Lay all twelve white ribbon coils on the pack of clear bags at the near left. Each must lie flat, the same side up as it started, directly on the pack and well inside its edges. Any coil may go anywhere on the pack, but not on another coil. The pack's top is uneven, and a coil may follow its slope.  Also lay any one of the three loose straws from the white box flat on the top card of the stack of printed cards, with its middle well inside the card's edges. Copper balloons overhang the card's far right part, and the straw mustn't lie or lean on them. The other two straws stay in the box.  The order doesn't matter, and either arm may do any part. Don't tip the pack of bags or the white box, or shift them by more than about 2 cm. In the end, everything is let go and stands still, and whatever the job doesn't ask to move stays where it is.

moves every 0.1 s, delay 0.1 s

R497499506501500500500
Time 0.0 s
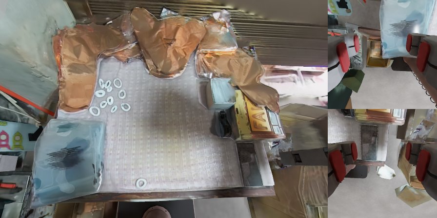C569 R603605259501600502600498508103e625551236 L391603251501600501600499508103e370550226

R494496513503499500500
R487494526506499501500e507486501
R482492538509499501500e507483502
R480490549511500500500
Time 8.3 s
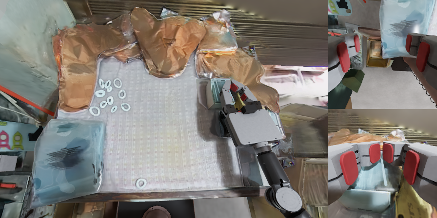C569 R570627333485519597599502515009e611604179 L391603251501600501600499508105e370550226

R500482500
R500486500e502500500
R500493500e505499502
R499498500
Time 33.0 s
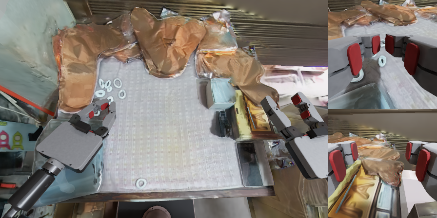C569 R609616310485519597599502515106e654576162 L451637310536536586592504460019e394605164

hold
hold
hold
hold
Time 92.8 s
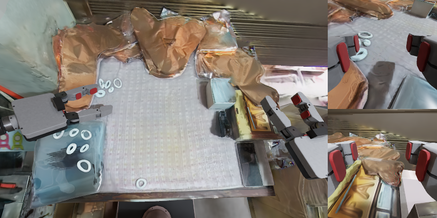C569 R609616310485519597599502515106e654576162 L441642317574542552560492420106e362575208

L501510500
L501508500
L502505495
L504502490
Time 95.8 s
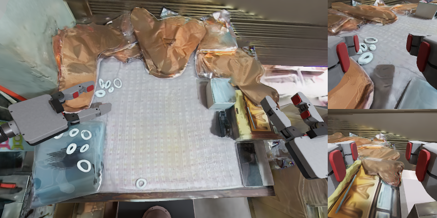C569 R609616310485519597599502515106e654576162 L439638320566539565569502428106e360582198

L514498505494475498500
L517498506495473497500
L519497505497475495500
L518497504498477495500
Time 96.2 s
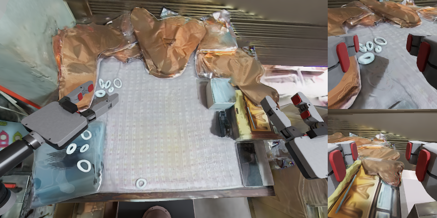C569 R609616310485519597599502515106e654576162 L444636324538541583592495461106e366589192

L513498503498484496500
L511497501499491497500e534517492
L503500501500496499500e519510492
L502501499
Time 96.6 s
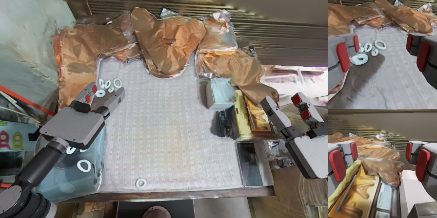C569 R609616310485519597599502515106e654576162 L448636325525541588597491476106e380597190

hold
hold
hold
L500505500
L499510500
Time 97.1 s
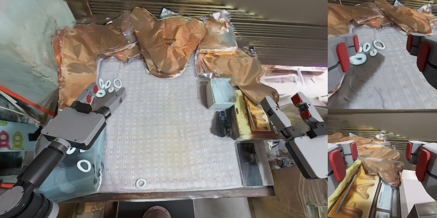C569 R609616310485519597599502515106e654576162 L447637325525541588597491477106e381598189

L498515500500499500500
L499517500
L499513500
L499509500
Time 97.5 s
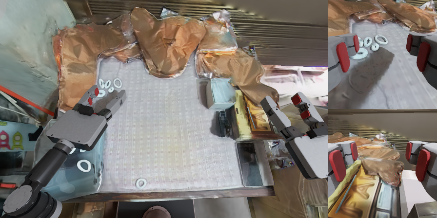C569 R609616310485519597599502515106e654576162 L447643325524541588597491477106e384600187

L500507500
L500507500
L504504499
L508501497
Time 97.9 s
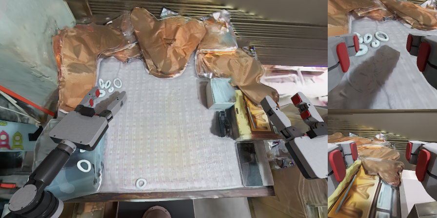C569 R609616310485519597599502515106e654576162 L447645325524541588597491477106e386601186

L511500495
L513500495
L513500495
L513500494
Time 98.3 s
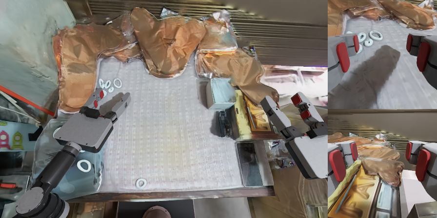C569 R609616310485519597599502515106e654576162 L452645323525541588597491477106e389602186

L513501494
L513501495
L512500495
L511500495
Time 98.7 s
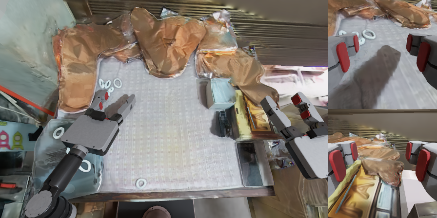C569 R609616310485519597599502515106e654576162 L458645321525540588597491477106e392602185

L506495497
L502490499
L497486502501498501500
L493485503501497502500
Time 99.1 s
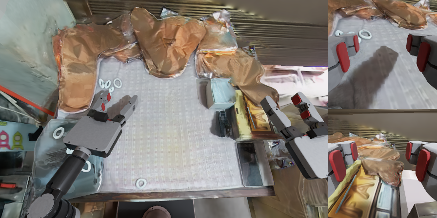C569 R609616310485519597599502515106e654576162 L458643320523541588597492479106e394603185

L483490506504495503500
L474495510506492504500
L470499510506491505500
L471498510506491505500
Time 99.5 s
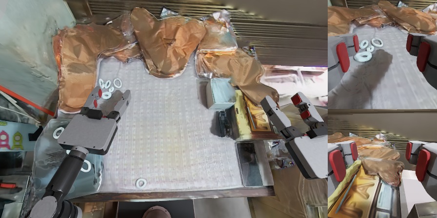C569 R609616310485519597599502515106e654576162 L449638324512535593599499488106e396603184

L479499507504493504500
L488499504502496503500
L495499502
hold
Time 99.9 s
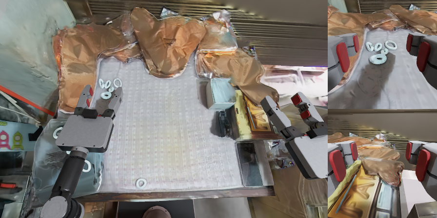C569 R609616310485519597599502515106e654576162 L443639325503532595600504495106e398603183

hold
hold
L500500500500503500500
L499500500500506500500
L497500501499512500500
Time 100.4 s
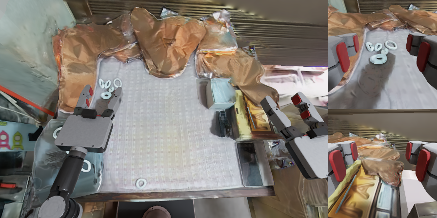C569 R609616310485519597599502515106e654576162 L442638325507532594600503491106e392602184

L497500502498517501500
L494499503498521502500
L494499503498525502500
L491499504499522502500
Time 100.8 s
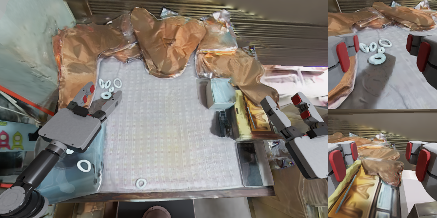C569 R609616310485519597599502515106e654576162 L443639325537536586591503459106e376597186

L491499504500519501500
L494499504500513500500
L494497505500506500500
L499498502
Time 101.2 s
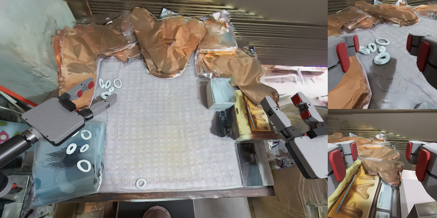C569 R609616310485519597599502515106e654576162 L441639327553537576581504442106e371593190

hold
hold
hold
L499506500501500499460
L498512500502500498460
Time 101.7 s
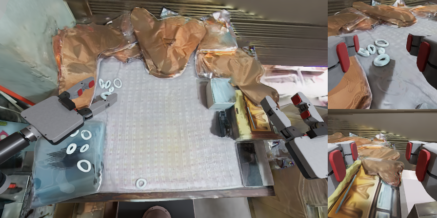C569 R609616310485519597599502515106e654576162 L440639327553536577581505441060e373593190

L498515500502500497500
L497518500502500497493
L498513501
L500508501
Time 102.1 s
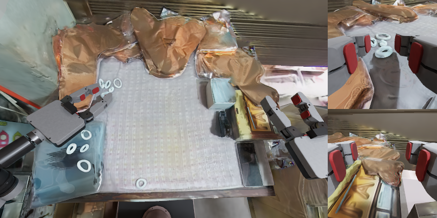C569 R609616310485519597599502515106e654576162 L439647326555533577581504441060e380597189

L500506501
L500506500
L500503500
hold
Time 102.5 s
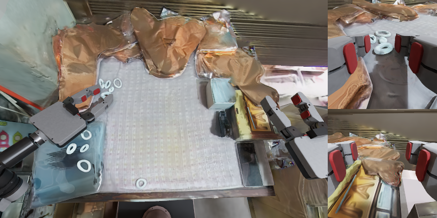C569 R609616310485519597599502515106e654576162 L440648327555532577581503441059e382597190

L500500500500500500477
L500500500500500500478
hold
hold
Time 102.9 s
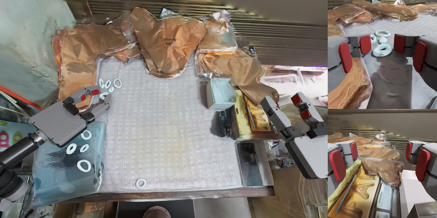C569 R609616310485519597599502515106e654576162 L440648327555532577581503441037e383597190

hold
hold
hold
hold
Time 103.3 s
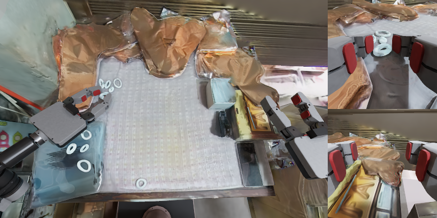C569 R609616310485519597599502515106e654576162 L440648327555532577581503441037e382597190

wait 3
L500497500
L500493500
L501484500
L500477499
L500478499
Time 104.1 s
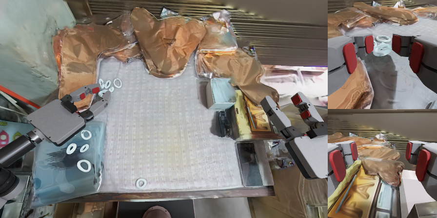C569 R609616310485519597599502515106e654576162 L440641327555531577581503441037e379596189

L500482499
L500491499
L501498499
hold
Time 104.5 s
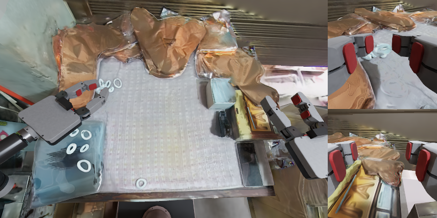C569 R609616310485519597599502515106e654576162 L440636327555531577581504441037e374595188

hold
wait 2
L496499494
L492498488
L483499473501502501500
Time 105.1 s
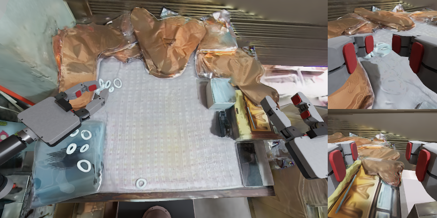C569 R609616310485519597599502515106e654576162 L439636324555531577580504441037e372595184

L476497461501503501500
L469498453501502502500
L468497450502503502500
L467497449501503501500
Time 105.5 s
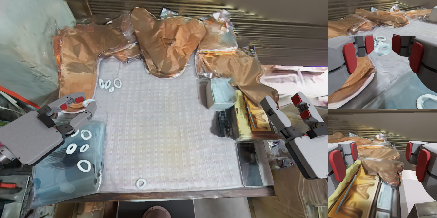C569 R609616310485519597599502515106e654576162 L428634305558531575578507437037e365593169

L466496450501502501500
L467499448502503502500
L467501449502503501500e490483459
L468504453501502501500e492482465
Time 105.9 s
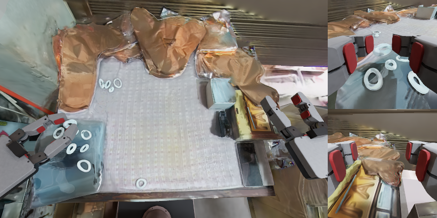C569 R609616310485519597599502515106e654576162 L415633283561529574575510434037e361589151

L471506455500502501500
L480508469
L487509483500500501500
L494511493
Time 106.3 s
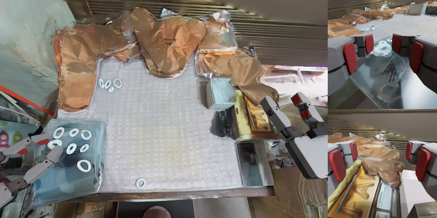C569 R609616310485519597599502515106e654576162 L407635270562530572573512433037e360584142

L498511498
L500506500
hold
hold
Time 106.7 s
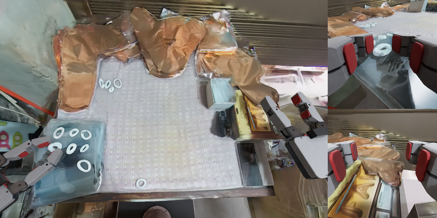C569 R609616310485519597599502515106e654576162 L406639269562531572573512433037e361585141

hold
L500499500500500500518
L500498500500500500518
L500495500500500500506
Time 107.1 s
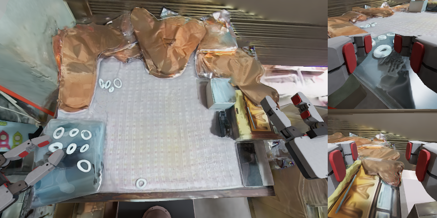C569 R609616310485519597599502515106e654576162 L407638269562530572573512433054e361585141

L500492500
L503488503500499499500
L507486507500498499500
L517493517498494499540
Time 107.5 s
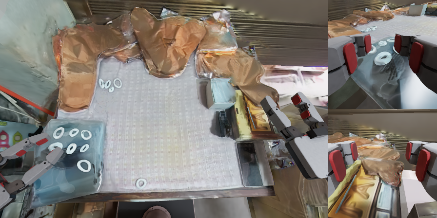C569 R609616310485519597599502515106e654576162 L408633271561529573574511434052e362585141

L526499526497491499540
L538500535496488498527
L543500542495486498514
L547498544496487497506
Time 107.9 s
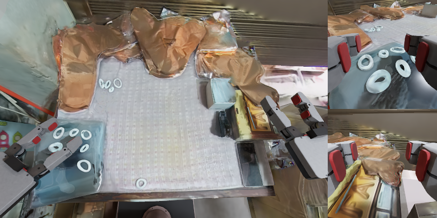C569 R609616310485519597599502515106e654576162 L421635286547534581586505448105e363589146

L549499544496490497500
L550499543496493497500
L549500543496496498500e512510572
L549500545496499497500e527510565
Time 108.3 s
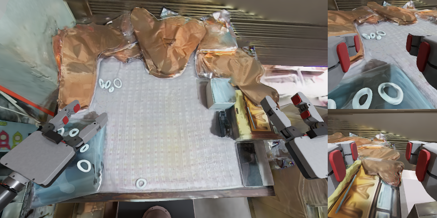C569 R609616310485519597599502515106e654576162 L438636306537538585592499460106e363592170

L550499546496500496500
L542497542497500497500
L536497537497500497500
L524498525
